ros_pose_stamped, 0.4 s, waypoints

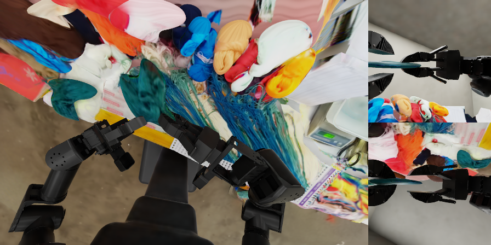R 380 50 347, 32 92 -24, -25 32 91, 8. L 362 102 327, 59 -71 38, 22 -31 -92, 34. Camera 475 17 745, -24 -4 -97, 21 -98 -1
right_pose: {position: {x: 0.3797, y: 0.0503, z: 0.3473}, orientation: {x: -0.005, y: 0.787, z: 0.581, w: 0.208}}
right_gripper: {position: 0.0076}
left_pose: {position: {x: 0.3622, y: 0.1023, z: 0.3274}, orientation: {x: -0.195, y: 0.519, z: -0.787, w: 0.270}}
left_gripper: {position: 0.0338}

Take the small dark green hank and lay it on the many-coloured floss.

right_pose: {position: {x: 0.3946, y: 0.0347, z: 0.3873}, orientation: {x: -0.006, y: 0.786, z: 0.581, w: 0.213}}
right_gripper: {position: 0.0000}
left_pose: {position: {x: 0.3561, y: 0.1111, z: 0.3611}, orientation: {x: -0.191, y: 0.521, z: -0.786, w: 0.272}}
left_gripper: {position: 0.0596}
